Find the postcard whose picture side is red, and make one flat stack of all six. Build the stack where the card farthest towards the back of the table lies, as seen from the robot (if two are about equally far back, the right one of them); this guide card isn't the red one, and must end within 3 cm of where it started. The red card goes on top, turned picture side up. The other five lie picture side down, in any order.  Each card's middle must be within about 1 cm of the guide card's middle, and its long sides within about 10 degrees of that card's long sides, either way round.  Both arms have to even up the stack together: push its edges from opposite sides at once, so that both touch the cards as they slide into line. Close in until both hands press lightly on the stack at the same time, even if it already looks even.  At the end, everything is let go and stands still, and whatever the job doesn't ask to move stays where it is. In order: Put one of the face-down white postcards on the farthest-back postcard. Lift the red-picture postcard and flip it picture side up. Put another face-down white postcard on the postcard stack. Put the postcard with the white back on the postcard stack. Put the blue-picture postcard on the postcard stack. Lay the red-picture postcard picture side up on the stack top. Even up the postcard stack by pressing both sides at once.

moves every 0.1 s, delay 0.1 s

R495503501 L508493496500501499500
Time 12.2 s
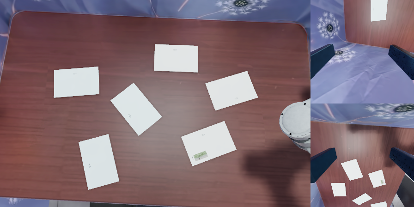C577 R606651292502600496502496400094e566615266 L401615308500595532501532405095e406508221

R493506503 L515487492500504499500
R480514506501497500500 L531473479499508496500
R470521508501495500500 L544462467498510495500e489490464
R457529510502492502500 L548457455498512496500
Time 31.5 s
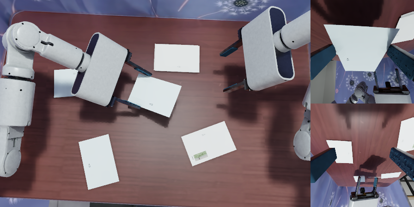C577 R547668309462593499503500400094e582636258 L493679299575565485527490596091e417645249

L525480504490484482500
L525482504492489487500
L519486503496494493500
L513491501499498497500
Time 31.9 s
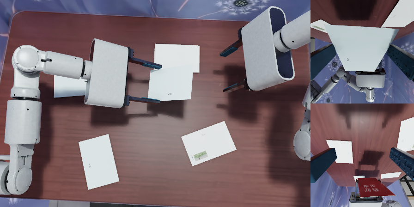C577 R547668309462593499503500400094e582636258 L503671301589545496505499600091e420652240

L506495501e496499502
L502498500e493500503
hold
hold
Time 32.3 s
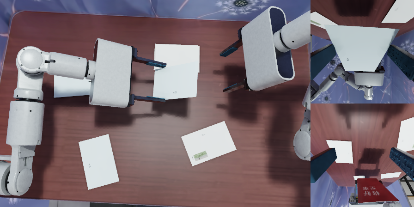C577 R547668309462593499503500400094e582636258 L506669302591542497503500600091e421652240

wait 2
R496498497501499501500 L496497497499499502500
R492495495501498502500 L492495495498497503500
R485490492504493507500 L483492492496492507500
R479486489508488512500 L475490488493488511500
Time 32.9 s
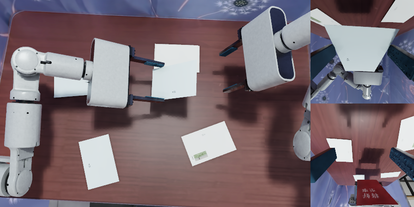C577 R545667308460592500506502400094e582637257 L504666301589545500499503600091e420653239

R475484487513482517500 L466491487486483514500e484507497
R473483487517478521500 L461492488480479516500e484499507
R474484487521479523500 L464496495472480514500
R475485488524480523500e510528475 L469498502464480510500
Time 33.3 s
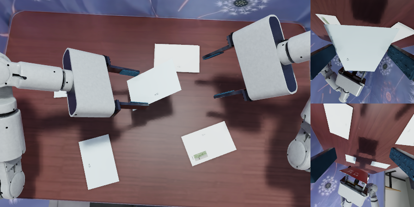C577 R534660302437577503530529409094e582644251 L489664295577564507470526592091e415654239

R476487490526481523500e509528471 L480500507460483503500
R477487491528483523500 L490502510459486498500
R477487492528487522500 L499501510459489492500e496474528
R477488493529489521500 L506498510461490488500e492476525
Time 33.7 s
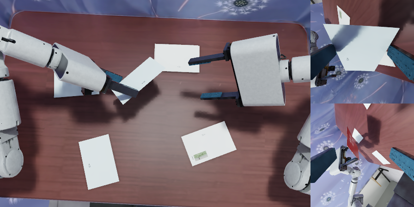C577 R524654298413549508535572440094e583655240 L482665298575564485451570552091e417644250

R478491496525493517500 L512494507464490484500
R481494499519496514500 L516490502466490480500
R485497502512497509500 L519486496472491476500
R489499504506499505500 L521482491478492474500
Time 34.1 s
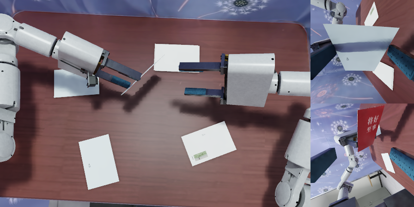C577 R516650298404524512520594472094e580661230 L487662300591530471469595501091e417638256

R494500502 L518482487485494477500
L514482486490496480500
L507486489495498486500
L502490493498499492500e501510489
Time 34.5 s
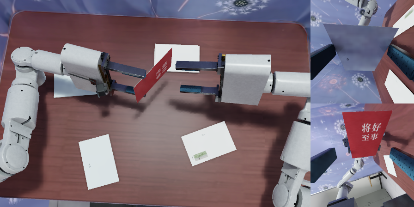C577 R514650299403520513517596476094e579661229 L494655295597494476501598479091e421644250

L500495496499499497500e498507493
hold
hold
hold
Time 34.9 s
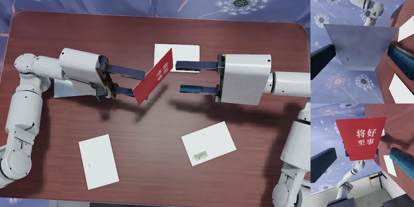C577 R514650299403520513517596476094e579661229 L494652294597489477506598479091e421646247

hold
R489501505500500499500
R479502510500500498500
R480502511
R485503511
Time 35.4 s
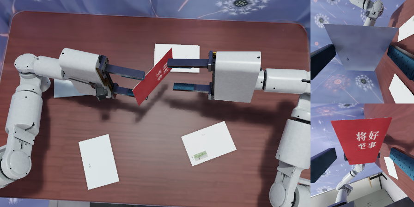C577 R509651301403521512518595476094e576660230 L494652294597489477506598479091e421646247

R490503508
R492502506
R496502503e507501502
R499503500e510503500
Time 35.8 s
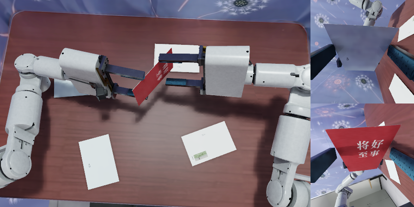C577 R505652304403521512518595476094e574658231 L494652294597489477506598479091e421646247

R501505499
R500505500500500501500
R500503501502500503500
R499503501503500504500
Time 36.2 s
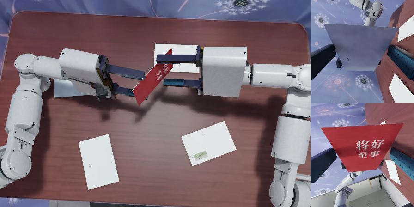C577 R503653304403520512517596477094e576659231 L494652294597489477506598479091e421646247

R498502501503500504500
R498501501503501504500
R499499501502501503500e505503496
R499497500e507502499
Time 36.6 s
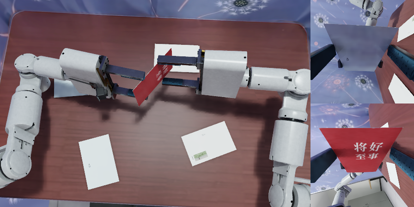C577 R503653304402514514511598482094e576660229 L494652294597489477506598479091e421646247

R500498500501500501491
R500499500500500501491
R500500500500500500495
hold
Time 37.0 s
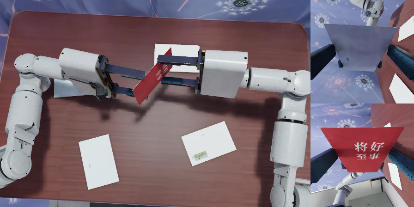C577 R503653305402512514510598482090e577660228 L494652294597489477506598479091e421646247

hold
R500500500500500500506
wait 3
L500500500500500500514
hold
hold
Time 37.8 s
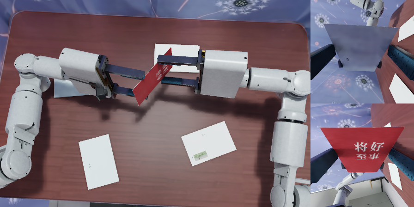C577 R503653305402512514510598482090e577660228 L494652294597489477506598479092e421646247

hold
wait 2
L498501502
L496501503
L492502507
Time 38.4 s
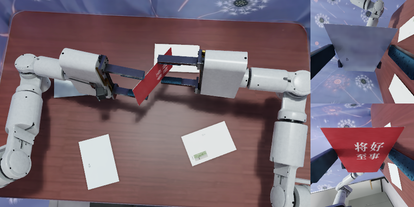C577 R503653305402512514510598482090e577660228 L494652294597488477506597478093e421646248

L488503510
L486503511
L486503511
L490502509
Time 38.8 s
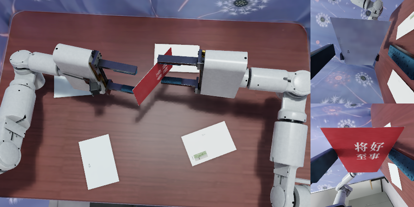C577 R503653305402512514510598482090e577660228 L489653298597488477506597478093e416643252

L493501506
L497501502
hold
hold
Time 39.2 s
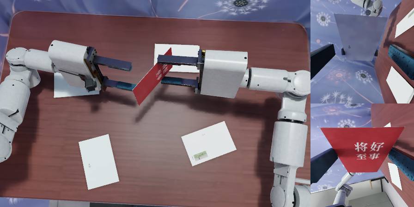C577 R503653305402512514510598482090e577660228 L487654300597489477506597478093e413640255

hold
R505500504498500499500
R509500508497500499500
R516500507489502494500
R521500505480505489500
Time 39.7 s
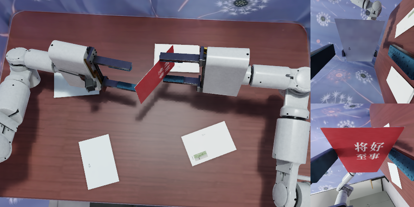C577 R504653306402513513511597480090e578660230 L487654300597489477506597478093e413640255

R523500504474509485500
R522501503468512482500
R522500509468515480500
R521500514469517480500
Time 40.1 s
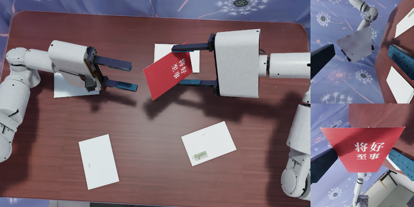C577 R515653308411543515524572435090e582654240 L487654300597489477506597478093e413640255

R521499522470521480500e488462539
R521499529472523480500e485455539
R520497536476523482500
R521498541479523482500
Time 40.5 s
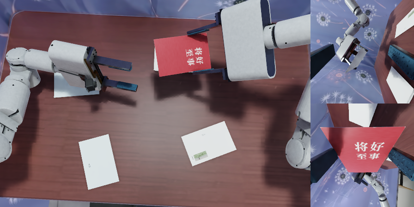C577 R525654318433573514512529405090e580638255 L487654300597489477506597478093e413640255

R520497538485519486500
R519497534491515490500
R515498524495508494500
R511498515498503497500
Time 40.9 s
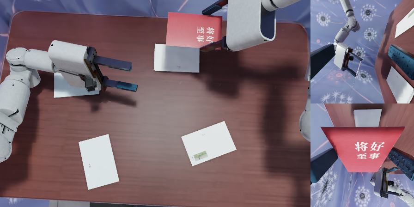C577 R532654332451586511491508401090e578620266 L487654300597489477506597478093e413640255

R505498507
R502499502
hold
hold
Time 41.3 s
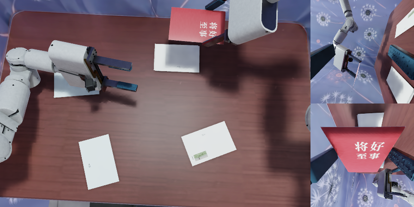C577 R533653335453587511490507401090e579616268 L487654300597489477506597478093e413641255

L504502496
L509504492501500500500
L518510483507498502500
L526515476512496504500
L533519469521494508500
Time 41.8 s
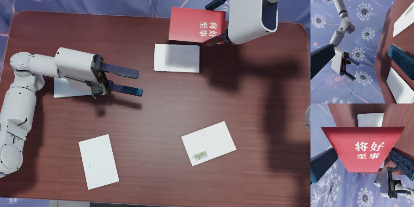C577 R533653335453587511490507401090e579616268 L492657295597493479504599486093e418647247

L536521466528493511500
L536522466533494514500e512530439
L534522468534496516500e498526443
L531521469535499517500
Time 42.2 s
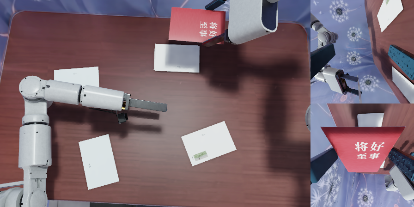C577 R533653335453587511490507401090e579616268 L507666282598518490486595529093e428659224

L530522471535500518500
L528522473535503520500e487511471
L527523473534505522500e481509483
L524524476533508523500
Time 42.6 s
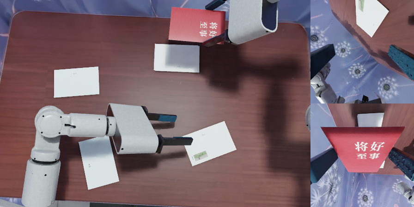C577 R533653335453587511490507401090e579616268 L520675270589546504465560572093e426664209

L523523477531509523500
L519522483524509520500e500497508
L515520487518508516500e498496515
L507517494512505510500
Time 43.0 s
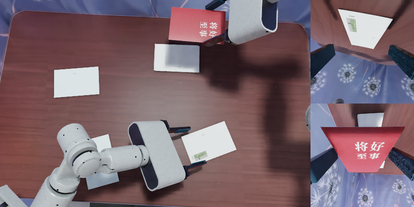C577 R533653335453587511490507401090e579616268 L529685261572567517464515592093e425664208

L504513496505502505500
L502507499
Le495500507
Le494500507
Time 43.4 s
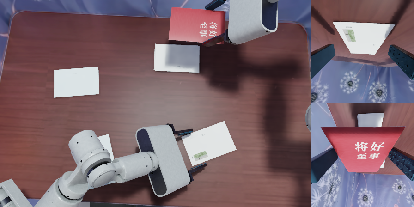C577 R533653335453587511490507401090e579616268 L530690260568571520466505594093e425664210

hold
hold
hold
L498505501
L496509503501498499500
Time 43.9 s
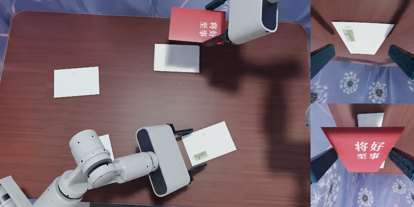C577 R533653335453587511490507401090e579616268 L530690260568571521466505594093e423664211

L497511502
L499511500e489501507
L500509500e490500511
L500507501
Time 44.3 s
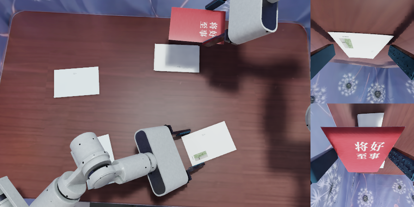C577 R533653335453587511490507401090e579616268 L529694260568570522464505593093e420665211

L501504498
L501501496
L501500496e496499506
L502501496e496499508
